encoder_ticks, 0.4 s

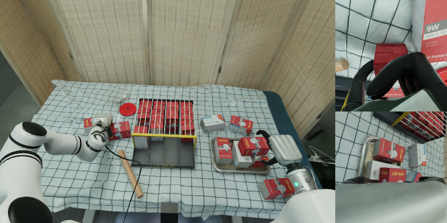R joints 10 -74 3 -88 -90 85 -15, 351 -354 182, 43 45 -78, 84 13 53, 96, tips -16 72 137, -24 156 139, -30 84 91, -39 83 66, -55 82 58. L joints -54 -92 -17 -68 6 49 57, 516 283 44, 6 -25 -97, 97 23 0, 56, tips 1 85 130, 17 133 149, 20 81 84, 34 84 73, 49 86 63. Camera -44 12 827, 66 -1 -75, 1 -100 2
2158,1206,2083,1045,1027,3019,1877,96,-16,72,137,-24,156,139,-30,84,91,-39,83,66,-55,82,58,1434,999,1850,1278,2115,2609,2696,56,1,85,130,17,133,149,20,81,84,34,84,73,49,86,63

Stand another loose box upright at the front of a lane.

2158,1206,2083,1045,1027,3019,1877,96,-16,72,137,-24,156,139,-30,84,91,-39,83,66,-55,82,58,1450,1073,1865,1129,2173,2703,2712,46,1,85,131,17,133,149,20,81,84,34,84,73,49,86,63
